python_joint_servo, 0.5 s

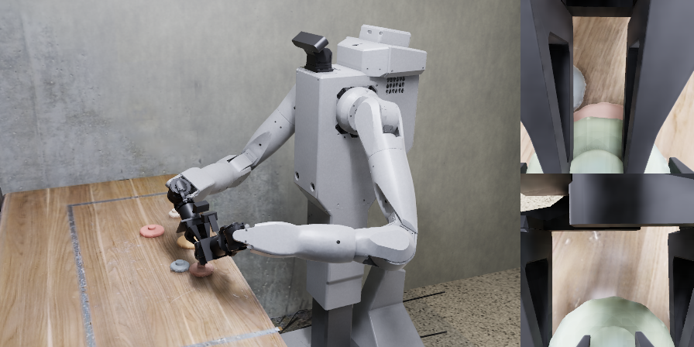R joints -41 -13 50 81 -5 -27 67, 566 191 102, -16 80 -58, 98 19 0, 21. L joints 16 45 -20 -97 15 22 67, 565 198 86, 17 -81 -57, -98 -20 0, 65. Torso joints -275. Base. Camera 1016 1689 903, -36 -87 -34, -92 39 0
right.servo_j([-0.722, -0.229, 0.871, 1.407, -0.094, -0.474, 1.165])
right.gripper.move(0.021)
left.servo_j([0.272, 0.793, -0.342, -1.701, 0.270, 0.386, 1.171])
left.gripper.move(0.065)
torso.move(-0.275)
base.move(0.000, 0.000, 0.000)

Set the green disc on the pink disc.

right.servo_j([-0.723, -0.227, 0.871, 1.406, -0.094, -0.470, 1.169])
right.gripper.move(0.035)
left.servo_j([0.273, 0.793, -0.344, -1.700, 0.268, 0.392, 1.170])
left.gripper.move(0.025)
